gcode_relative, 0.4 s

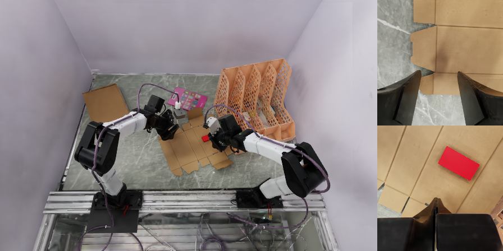R 251 -120 43, 36 46 -81, 78 -63 -1, 0. L 313 94 62, 23 -59 -78, -91 -41 4, 59. Camera -186 43 943, 52 -4 -85, -1 -100 4

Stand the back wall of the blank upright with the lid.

T1 G91 G1 X0.1 Y1.6 Z-5.0
T2 G91 G1 X0.8 Y11.6 Z-0.3 A-0.8 B-0.2 C-0.1 S59.6
